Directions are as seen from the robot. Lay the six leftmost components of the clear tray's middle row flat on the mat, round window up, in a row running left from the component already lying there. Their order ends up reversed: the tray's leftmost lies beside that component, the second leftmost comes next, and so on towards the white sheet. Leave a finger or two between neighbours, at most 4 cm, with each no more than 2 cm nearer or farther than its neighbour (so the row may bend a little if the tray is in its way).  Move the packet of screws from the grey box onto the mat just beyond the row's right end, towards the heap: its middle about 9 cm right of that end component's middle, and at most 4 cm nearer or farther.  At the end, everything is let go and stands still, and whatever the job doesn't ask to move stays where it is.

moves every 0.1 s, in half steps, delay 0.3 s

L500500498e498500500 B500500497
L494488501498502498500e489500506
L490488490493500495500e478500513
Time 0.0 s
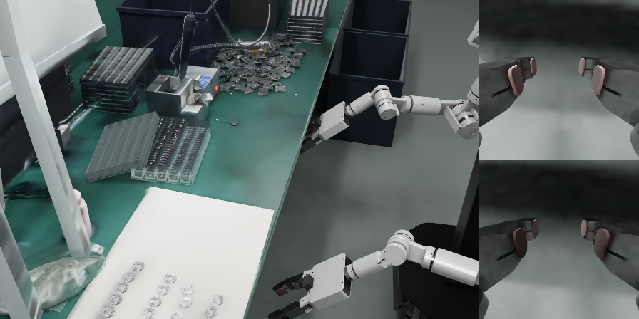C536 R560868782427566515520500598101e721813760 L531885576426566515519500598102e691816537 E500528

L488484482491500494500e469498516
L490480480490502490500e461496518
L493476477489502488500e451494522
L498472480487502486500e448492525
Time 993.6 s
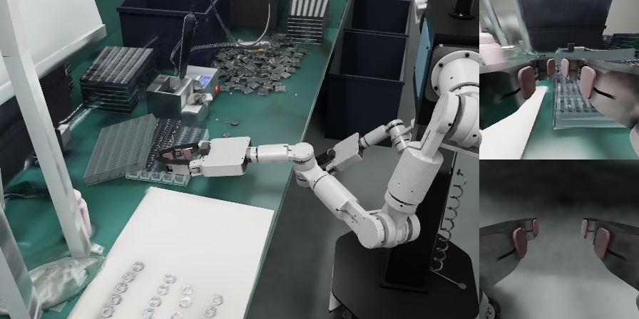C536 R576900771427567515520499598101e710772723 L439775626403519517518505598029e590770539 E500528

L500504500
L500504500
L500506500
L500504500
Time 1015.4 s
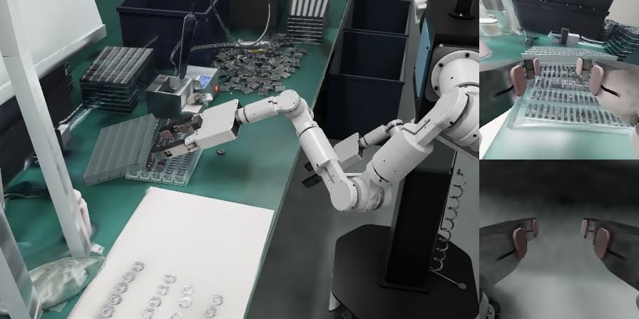C536 R576900771427567515520499598101e710772723 L439771642412545516514494599091e573756560 E500528

L502494512499500494500
L502494510
L502494510499500496500e482480502
L504496507e480478500
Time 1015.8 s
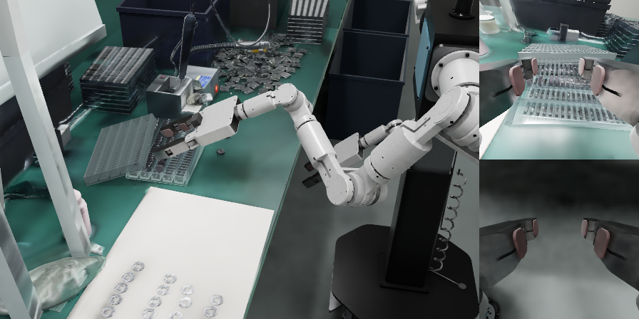C536 R576900771427567515520499598101e710772723 L440771644415550515514495599101e570753563 E500528

L501492506499500496500
L501496506
L501496506
L501498506500500498500
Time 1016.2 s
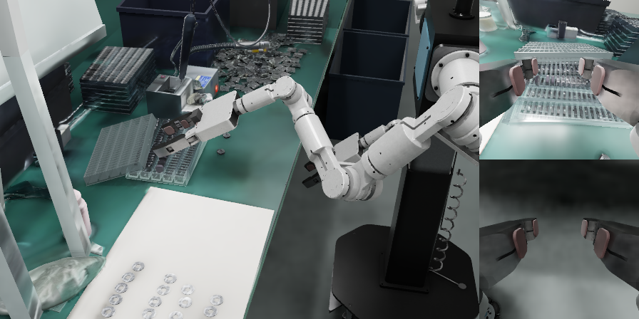C536 R576900771427567515520499598101e710772723 L440771645417553514514495599102e568750565 E500528

L501498504499500496500e486484501
L501498504e487486496
L499498504
L500502502500500498500
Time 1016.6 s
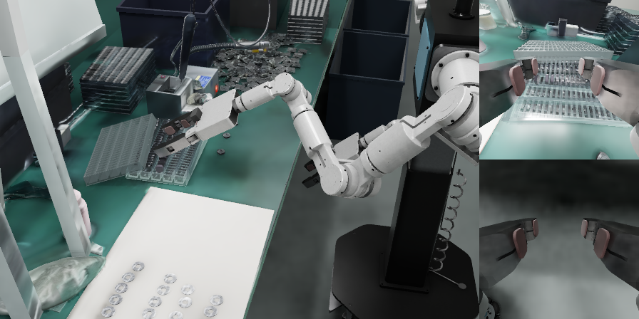C536 R576900771427567515520499598101e710772723 L441771647418555514514495599102e567748565 E500528

L500502502
L500502502
L500502502500500498500
L500502502
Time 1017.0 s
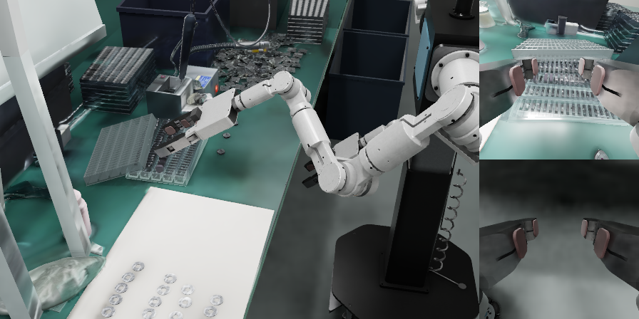C536 R576900771427567515520499598101e710772723 L441772647418556514514495599102e566747565 E500528

hold
hold
hold
hold
